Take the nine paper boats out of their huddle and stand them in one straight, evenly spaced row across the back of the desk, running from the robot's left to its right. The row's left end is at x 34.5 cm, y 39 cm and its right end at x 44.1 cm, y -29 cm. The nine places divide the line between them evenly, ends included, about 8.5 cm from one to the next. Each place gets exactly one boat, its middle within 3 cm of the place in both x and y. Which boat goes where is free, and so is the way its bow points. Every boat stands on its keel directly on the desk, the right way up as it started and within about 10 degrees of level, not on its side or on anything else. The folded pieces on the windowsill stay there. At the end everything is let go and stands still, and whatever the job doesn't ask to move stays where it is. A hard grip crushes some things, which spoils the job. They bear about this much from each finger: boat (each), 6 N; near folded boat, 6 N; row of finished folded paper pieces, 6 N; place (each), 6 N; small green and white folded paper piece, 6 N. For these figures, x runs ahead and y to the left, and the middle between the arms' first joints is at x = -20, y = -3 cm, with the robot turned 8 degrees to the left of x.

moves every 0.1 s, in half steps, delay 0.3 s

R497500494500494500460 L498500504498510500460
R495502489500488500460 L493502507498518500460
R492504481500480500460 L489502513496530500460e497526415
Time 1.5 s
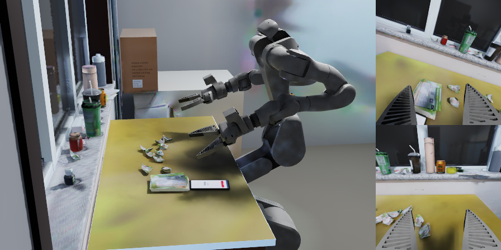C520 R483658764407535490489499599119e647618763 L499660636408537489476469592119e659617668

R488506477500474500479 L486502517496536502480e494528389
R487508474500472500487 L483504522494540501489
R487508474500474500500 L484506518494540501500
R487508474500474500500 L482506516494540501500
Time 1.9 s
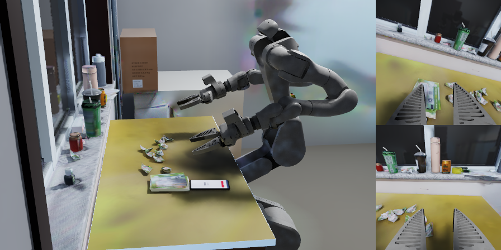C520 R482658762408535480479499598061e645622766 L498660636407538502490471595061e658620659

R487508474500474500500 L484506516494538501500
R486510476500474500500e457534564 L484506514494538501500
R486510476500474500500e453532565 L485506512494538501500
R488510477505474494500 L485506510494538503500
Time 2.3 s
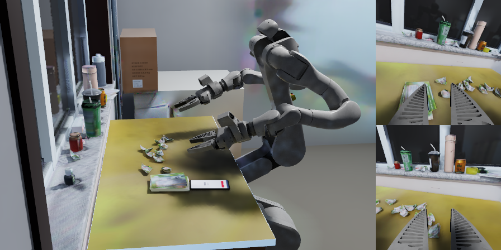C520 R480660757414535463461499592054e638631776 L495662640411537525517475595054e653625639

R488508479507478491500 L485504510493538505500
R488508479509478489500 L485506506492538501500
R490508481509478487500 L485506506488536497500
R488508483511478487500 L485506506485536494500
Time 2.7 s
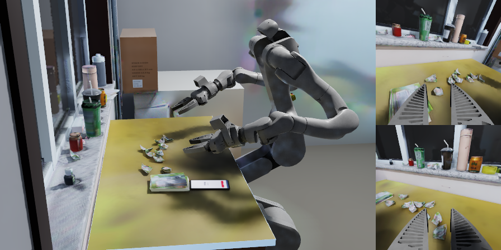C520 R478662753423538449445500584054e628637789 L493663643420537547542478588054e644626621

R488508483513480489500 L487508507485536494500
R488508485513480489500 L487510507483536494500
R490508485513480489500 L485508504482536496500
R487508487513480489500 L485506504482536496500e411436432
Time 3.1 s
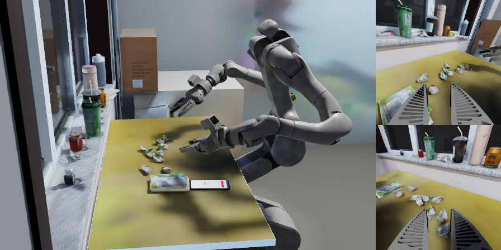C520 R476665749435549442433500575054e612642802 L491665645436543563563483576054e630623604

R490508483513478489500 L484504502482534498500e408424438
R488508485515478490500 L487504505482536498500
R488508485515480492500 L487504505482536498500
R487508487515480492500 L482500502482534500500
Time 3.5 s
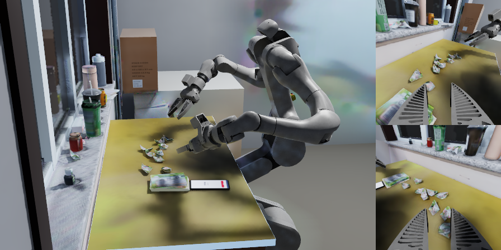C520 R475667745448559438423500564054e595641813 L490667647455553572579487559054e613614591

R487508487515480492500 L478498500482534502500e402422479
R485506490517480494500 L478496500483534504500e405428488
R485504490517480494500 L477492493481534506500
R485504490517480496500 L470484495483536510500
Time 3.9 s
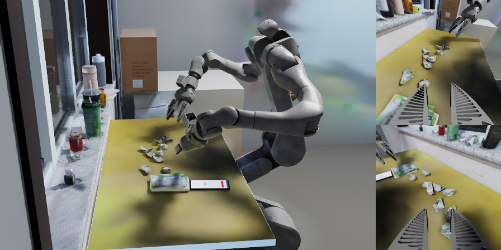C520 R474670741462568437415501552054e578636821 L489671650475562575592490539054e594603584

R481502492517480496500e419438523 L460478496483536512500
R477504487521488496500e406444510 L459478504485534512500
R467500488524496499500 L456474495482534514500
R464494484524500499500 L454472493482536516500e409422508
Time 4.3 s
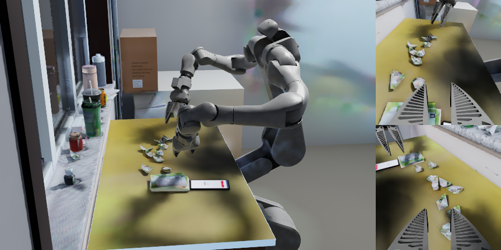C520 R474674738476577441408502539054e561627825 L490675651495570571599491515054e577594582

R458488479524500499500 L454472493482540518500e404418516
R458488475524500499500 L448478500474534517500e420432517
R459486471522500498500 L441484506466526518500e434448519
R443484484526502503500e382378471 L436488517462514518500
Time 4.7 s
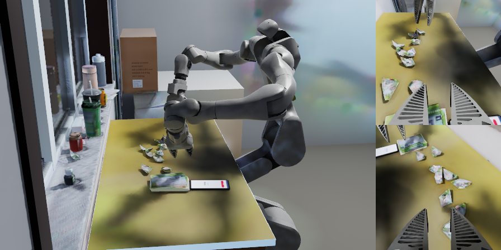C520 R473680735485587454406503535054e543620823 L489678653508575565600493495054e561587583

R439484485528504503500e384378453 L453508523462504512500
R440484479530502501500e387384431 L467522525465500510500
R436480475528500503500e396398418 L471524525467500508500
R443472474515500506500 L482514518479500506500e457476525
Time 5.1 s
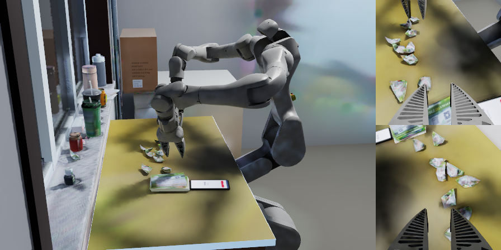C520 R473686730493594467406505535054e523609816 L480679654509589544598499481054e549579587

R463482474510500503500 L484510516481502504500e457468527
R486504484512500497500 L473500511481500508500
R489506487512498497500 L474504513481500506500
R487500487510498499500 L485510510485500504500
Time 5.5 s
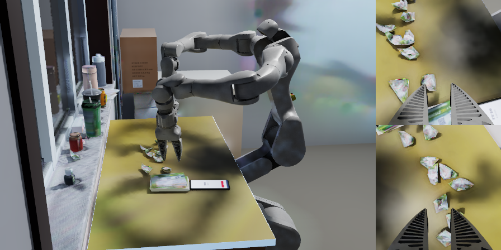C520 R466685727494598482407501536054e507594805 L477684657506596526598499482054e540577592

R493500491506498499500 L491506509490502503500e473472525
R493500493506500501500 L493504505492500501500e475464525
R494504495506500499500e486462476 L479492506491500505500
R493502493506500499500e485458472 L481498504489500505500
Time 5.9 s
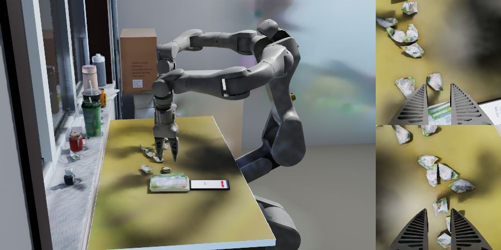C520 R465687724497599489407500535054e502590796 L474686659503599514598499482054e533574597

R482490484504500500500 L489506505490500503500
R489496487504500500500 L491506505492500503500e477472530
R496502496 L494504501e484474520
Re497480494 L486490500
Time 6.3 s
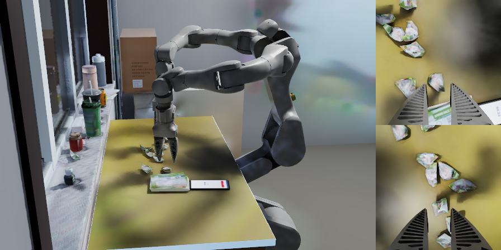C520 R464688724498600494407500536054e499585792 L472687660502600508598500481054e528570601

Re498480498 L492494499
R493492493 L496498500
R497494494
R500498496
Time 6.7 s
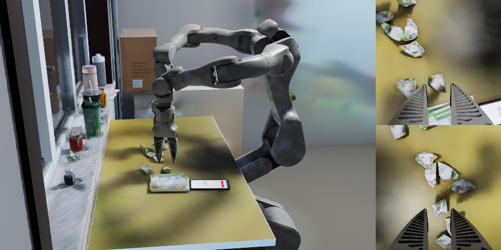C520 R464689724499600496407500536054e498583789 L471688661501600505598500481054e526567604

hold
hold
hold
hold
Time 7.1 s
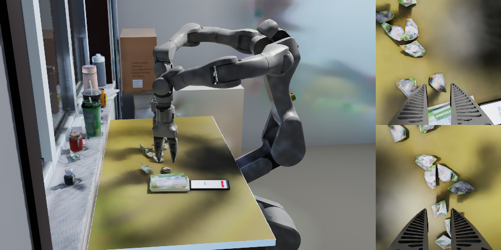C520 R463688723498600496407500536054e498582789 L471688660501600505598500481054e526567604

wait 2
R498518500 L496518498
R496534502 L494534497
R498530502 L500528498
R504528500e499484494 L504528498e491498511
R502528500e497476494 L502530498e489496513
R493514491 L500522502
